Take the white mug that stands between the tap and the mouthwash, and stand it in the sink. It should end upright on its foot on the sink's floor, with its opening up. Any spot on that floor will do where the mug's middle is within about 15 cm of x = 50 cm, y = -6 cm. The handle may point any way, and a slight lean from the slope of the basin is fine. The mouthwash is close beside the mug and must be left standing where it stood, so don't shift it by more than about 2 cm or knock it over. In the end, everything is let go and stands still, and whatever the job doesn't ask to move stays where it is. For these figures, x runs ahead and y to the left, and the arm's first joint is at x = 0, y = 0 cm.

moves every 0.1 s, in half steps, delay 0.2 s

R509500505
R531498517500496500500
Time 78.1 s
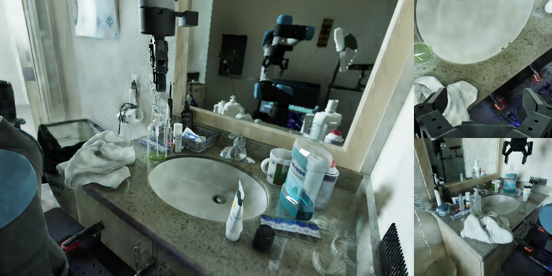C522 R476523381503600504529503404085

R566496533497492499500
R601500551496488500500
R634508565496486500500
R661524578496484500500
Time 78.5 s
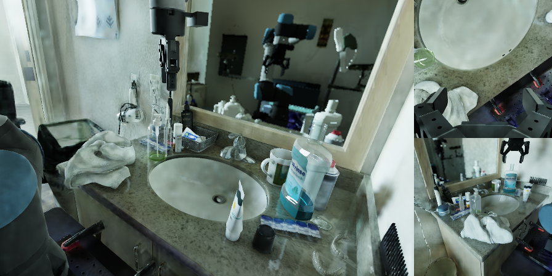C522 R486522386503600503533501406085

R681542585493482499500
R690566587493480499500
R696588585493480499500
R694608579494480500500
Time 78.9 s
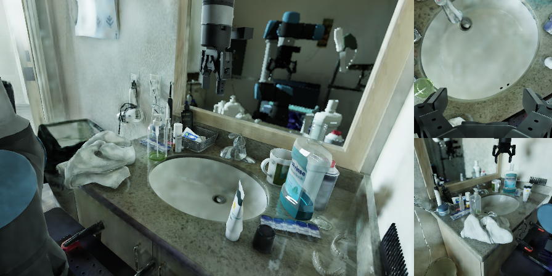C522 R517528401504600500544498410085

R683624571492480501500
R664632559492482501500
R641632547494484500500
R615620536496486500500
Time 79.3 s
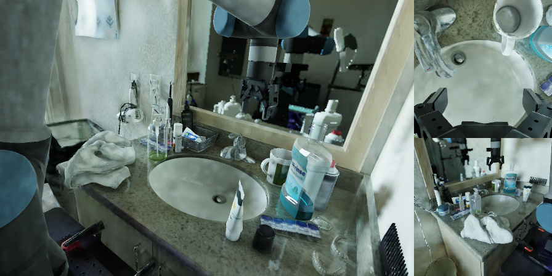C522 R551549415504600496555494416085

R584598525496488502500
R551564513496494502500
R521530504
R506510498
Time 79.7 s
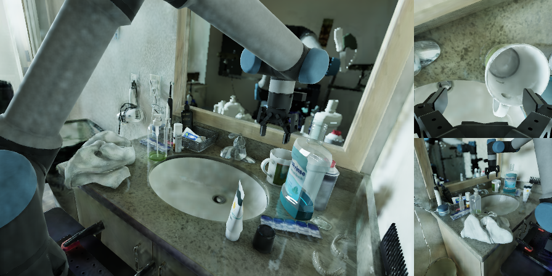C522 R568567421505600494561492421085

R501504497
R499504498
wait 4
R499510498500500500462
R501520497500500500462
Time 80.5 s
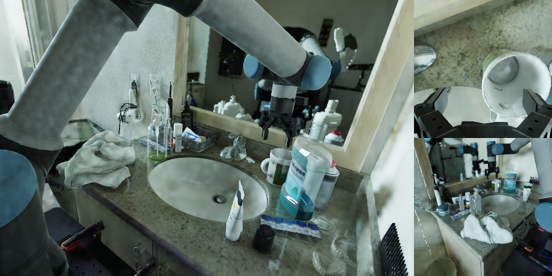C522 R569568421504600494561492421085

R501524497500500500462
R501522497500500500477
R501520497500500500491
R503518497
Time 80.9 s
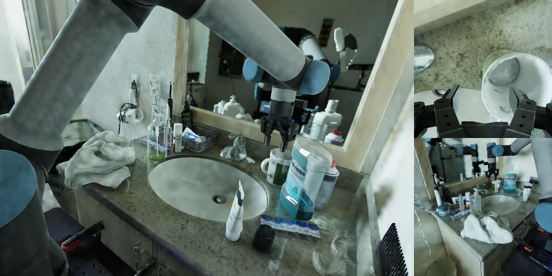C522 R569572421505600494561492421047

R504516498
R502514499
R501514497
R499510498
